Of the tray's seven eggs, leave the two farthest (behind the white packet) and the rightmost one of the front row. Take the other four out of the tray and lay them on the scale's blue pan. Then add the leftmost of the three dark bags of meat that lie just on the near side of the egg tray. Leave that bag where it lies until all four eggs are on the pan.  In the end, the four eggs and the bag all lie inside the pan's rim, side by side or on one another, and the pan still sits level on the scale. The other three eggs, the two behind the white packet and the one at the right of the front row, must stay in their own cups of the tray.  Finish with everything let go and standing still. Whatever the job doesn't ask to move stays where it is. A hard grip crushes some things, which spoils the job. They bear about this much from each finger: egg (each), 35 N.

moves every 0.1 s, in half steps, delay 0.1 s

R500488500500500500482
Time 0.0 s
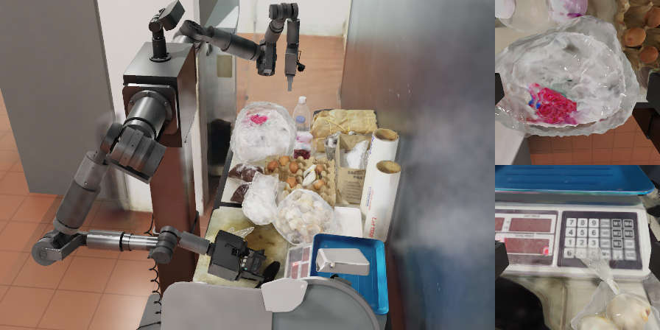C534 R513802551593537491489501401080e361776556 L544746754500600499486499401080e522726804

R500478496500500500482
R500474496500500500494
R500478496
R499490494
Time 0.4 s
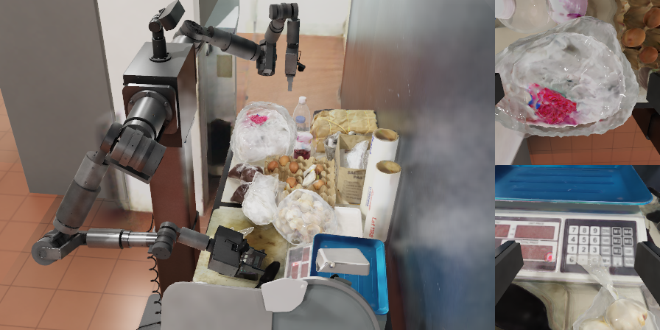C534 R512797551592537491490500400063e361776557 L544746754500600499486499401080e522726804

R499500494e501502508
R500502496e501502510
R500502496
R499504494
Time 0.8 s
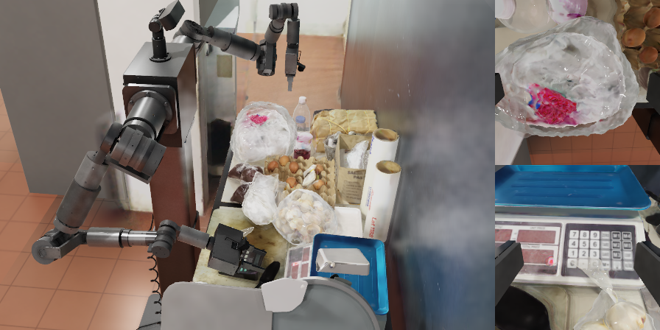C534 R512796551593537491490501401063e361776558 L544746754500600499486499401080e522726804

R500504496
hold
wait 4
R507500509502498500500e506506503
R526504535510494499500e525520503
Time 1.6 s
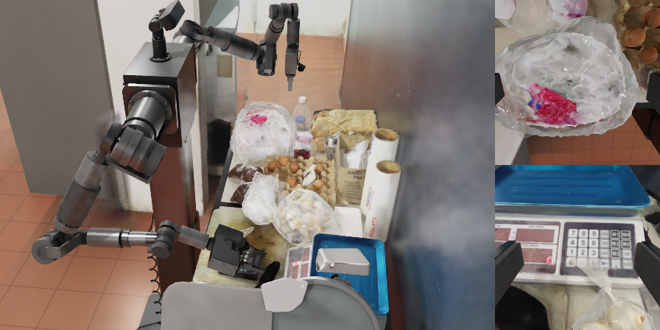C534 R513797551592537491490501400063e364778557 L544746754500600499486499401080e522726804

R548506569518486498500e550536499
R568502605522478498500e574548496
R583494636524472497500e596556496
R590480663526462495500e616558496
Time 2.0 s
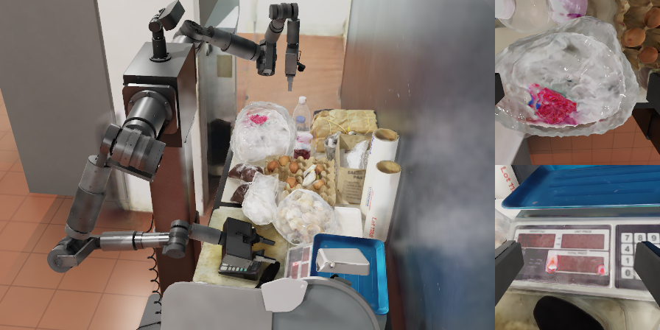C534 R525798573592537512505518402063e377785557 L544746754500600499486499401080e522726804

R586464680525456493500e630554494
R576454687521452494500e640544491
R560446685515448494500e648534490
R543442672509450493500e646522488
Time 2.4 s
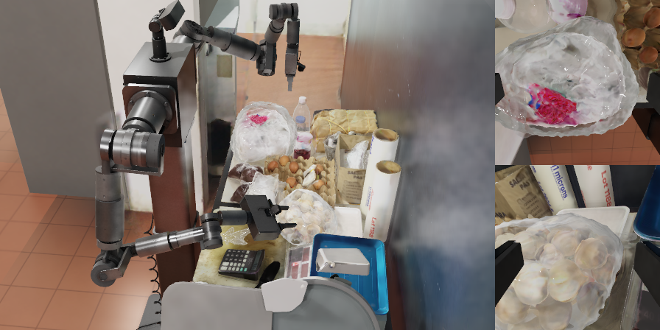C534 R539791613581530550540533414063e403794556 L544746754500600499486499401080e522726804

R528444652505452493500e636510489
R514450629501456494500e624500491
R507458600499466494500e604494491
R503470568498474496500e576492494
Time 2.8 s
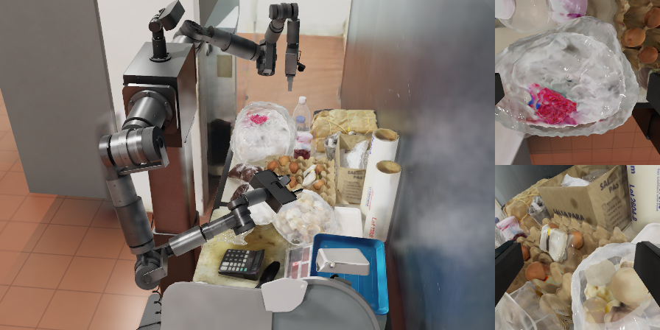C534 R542782642562526574566533433063e427796554 L544746754500600499486499401080e522726804

R502482538498484496500e546494497
R503492514e518498498
hold
hold
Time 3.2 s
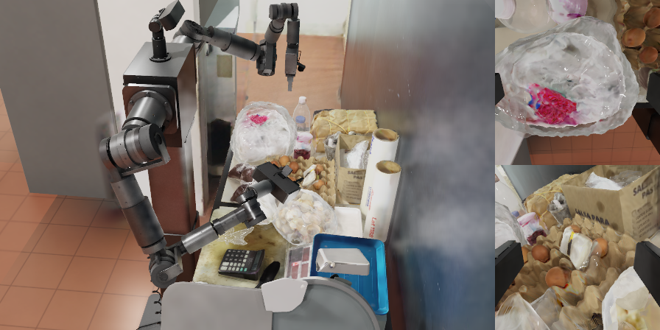C534 R542780647557526578571531437063e435795553 L544746754500600499486499401080e522726804

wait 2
R501502510498498500500e509500505
R504512536494490503500e532496517
R509522569488480505500e566490531
R510528597481472506500e595480546
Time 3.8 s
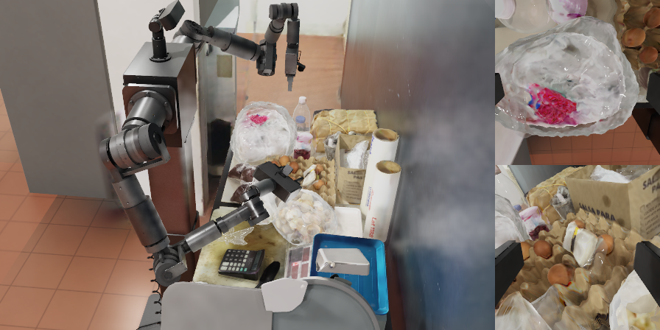C534 R542784654550532581575530441063e443793557 L544746754500600499486499401080e522726804

R507530618474464505500e617466558
R499534625466458504500e632450566
R492534615458456503500e639432574
R490532596452454499500e635416578
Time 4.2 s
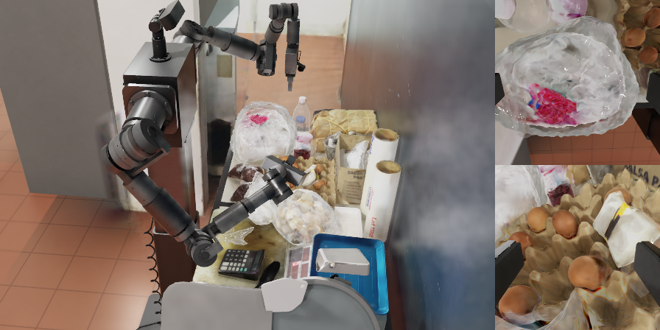C534 R541794678523555580589521460063e467784570 L544746754500600499486499401080e522726804

R491530569445456498500e625402579
R498524538443462496500e611392577
R507514509443468494500e592392571
R515506486447476494500e571398565
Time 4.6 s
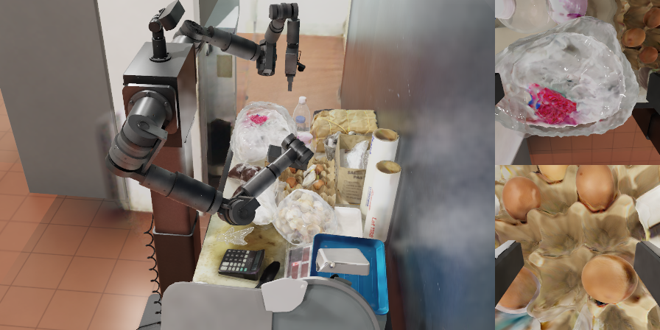C534 R539803685503585553598508481063e489765584 L544746754500600499486499401080e522726804

R518494480455482493500e552412555
R520490476465488494500e535430543
R514488484479494496500e519458524
R506492495492498499500e507482511
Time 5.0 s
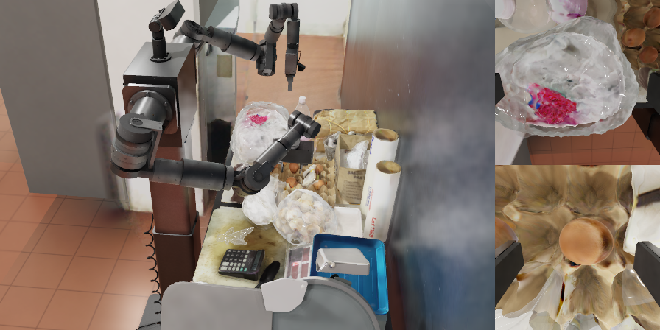C534 R543802680503596530599501489063e498751593 L544746754500600499486499401080e522726804

hold
hold
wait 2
R503534506e490512505
R508594515e476530517
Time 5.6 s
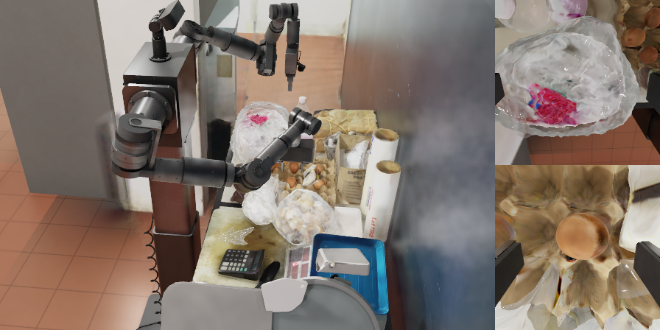C534 R544804681503596529599500490063e498750595 L544746754500600499486499401080e522726804

R503608514e472534519
R494556505e485520508
R494512501
hold
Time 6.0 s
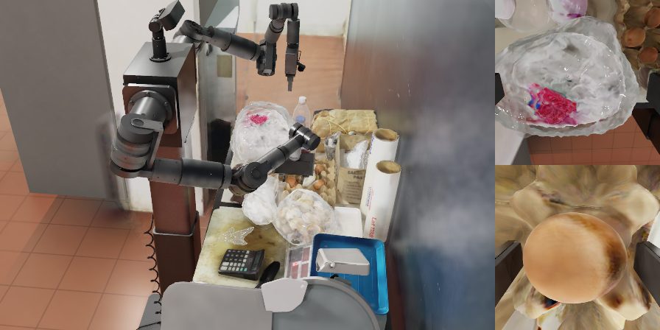C534 R544818682503596528599500490063e495754597 L544746754500600499486499401080e522726804

hold
hold
R500500500500500500495
R500500502500500500495
R500500500500500500492
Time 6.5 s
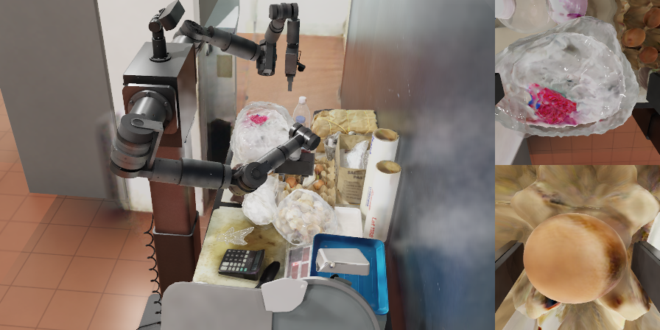C534 R544818682503596528599500490059e495754597 L544746754500600499486499401080e522726804

R498500500500500500492
R500502500500500500492
R500500500500500500492
R500500500500500500492
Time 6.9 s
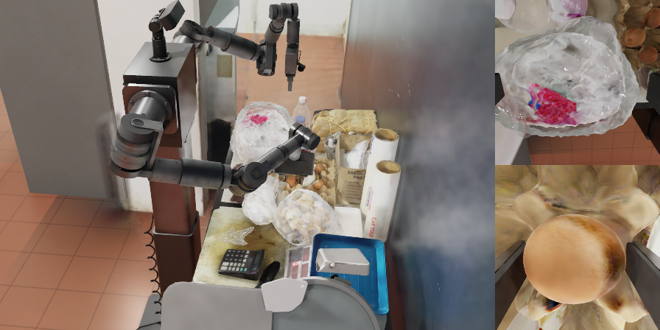C534 R544818682503596528599500490052e495754597 L544746754500600499486499401080e522726804

R500500500500500500495
R500500500500500500506
hold
hold
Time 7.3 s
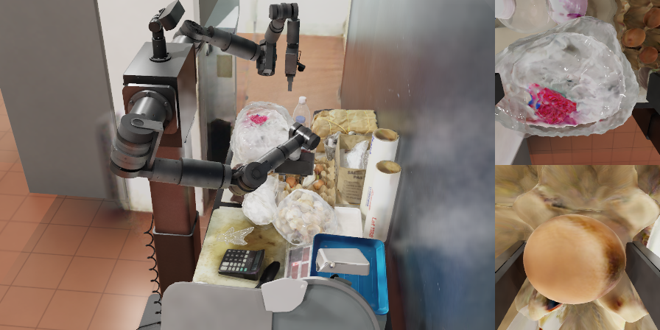C534 R544818682503596528599500490052e495753597 L544746754500600499486499401080e522726804

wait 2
R502460500e510488495
R501388494e525462493
R501372492e529456493
R506434495e515476494
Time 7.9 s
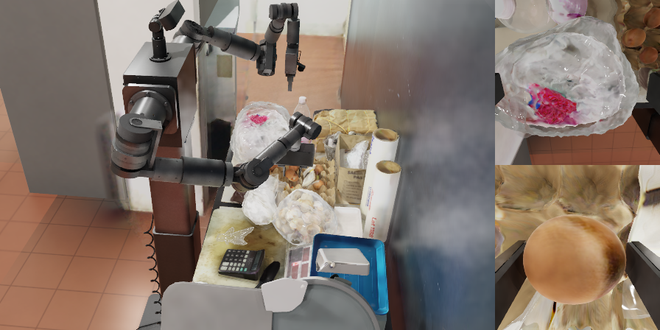C534 R543800681502596528600501490052e497750597 L544746754500600499486499401080e522726804

R506484499
hold
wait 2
R502498502e498502500
R506494503506504497500e496510496
